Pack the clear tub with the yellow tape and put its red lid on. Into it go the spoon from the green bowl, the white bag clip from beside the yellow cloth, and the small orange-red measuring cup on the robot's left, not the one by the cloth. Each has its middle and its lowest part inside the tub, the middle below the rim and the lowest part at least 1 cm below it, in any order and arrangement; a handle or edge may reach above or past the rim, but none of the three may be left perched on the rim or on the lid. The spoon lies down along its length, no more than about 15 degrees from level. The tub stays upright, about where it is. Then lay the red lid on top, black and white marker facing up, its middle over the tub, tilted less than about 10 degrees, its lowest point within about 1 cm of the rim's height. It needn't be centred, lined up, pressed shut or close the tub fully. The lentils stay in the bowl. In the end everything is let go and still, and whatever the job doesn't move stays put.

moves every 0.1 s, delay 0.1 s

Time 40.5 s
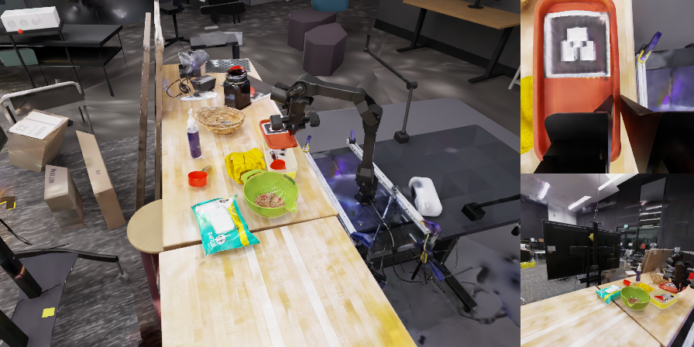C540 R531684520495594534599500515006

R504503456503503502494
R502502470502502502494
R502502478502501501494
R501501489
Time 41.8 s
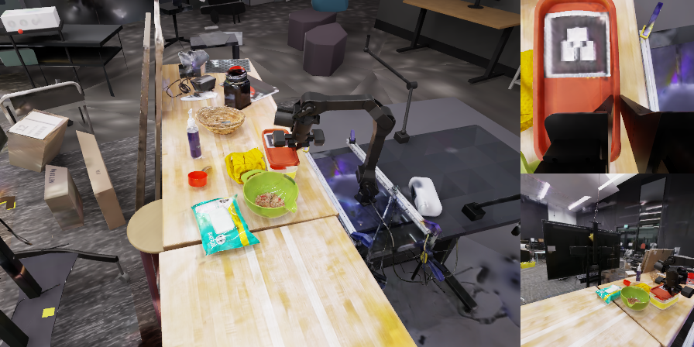C540 R532689506491591540599505513006

R500507500
R500504500
hold
hold
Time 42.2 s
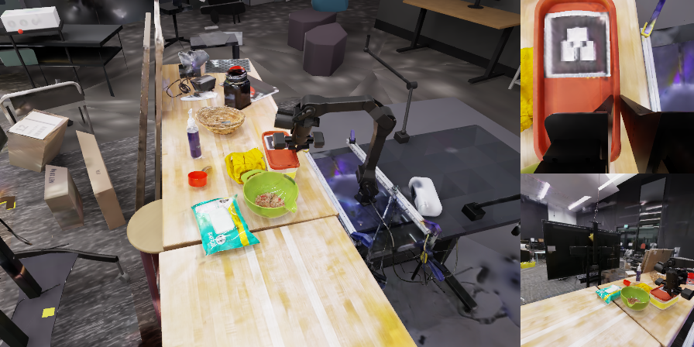C540 R532691506491591540599504513006

hold
hold
R500499500500500500534
R500498500500500501534
R500494500500500501529
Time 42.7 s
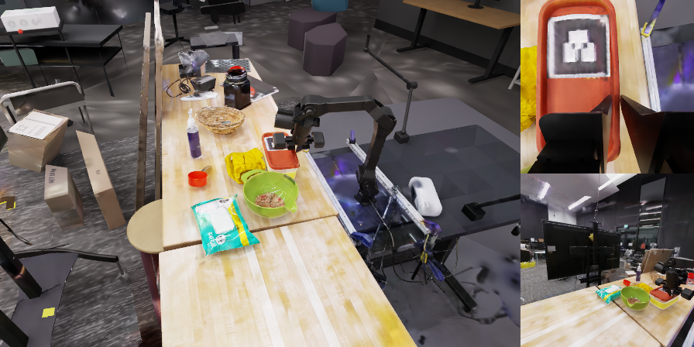C540 R532690506490591540599505513033

R500491499500500500507
R500484500
R500479500
R500468499501500505500
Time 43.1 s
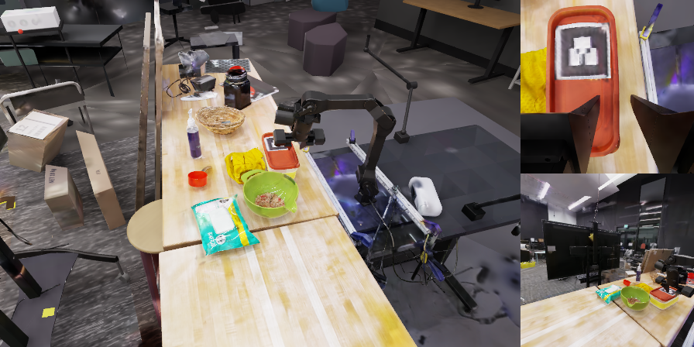C540 R532684506490591540599505513040

R501461497501500509500
R502460495500500512500
R501462495500500513500
R500470496500500511500
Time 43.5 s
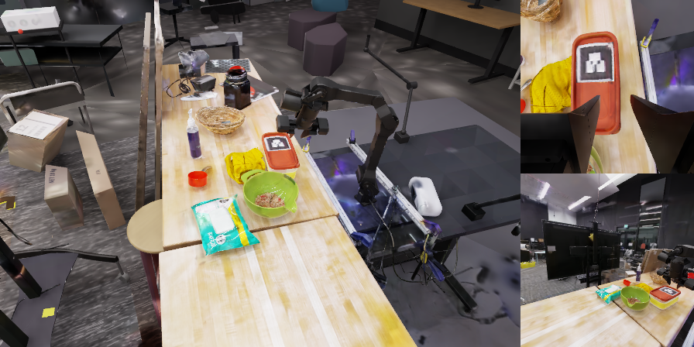C540 R532669504477588540597520513040

R501476496500500509500
R501488498500500505500
R500495500
hold
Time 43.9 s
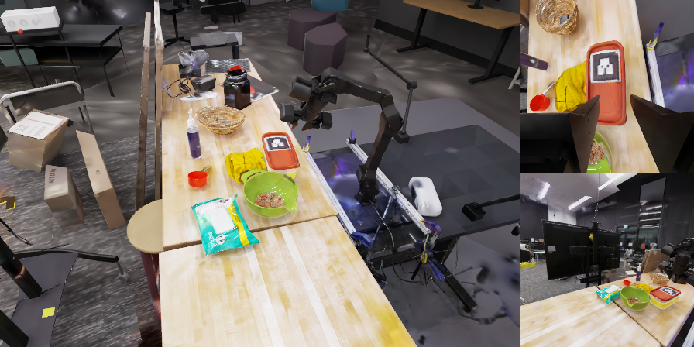C540 R532663503469586540595528513040

hold
hold
hold
hold
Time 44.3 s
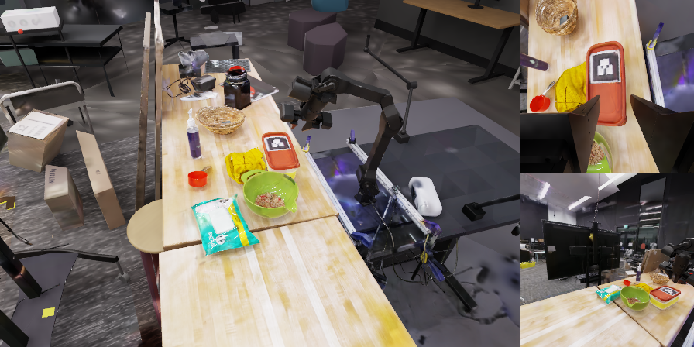C540 R532663504470586540595527513040

hold
hold
hold
hold
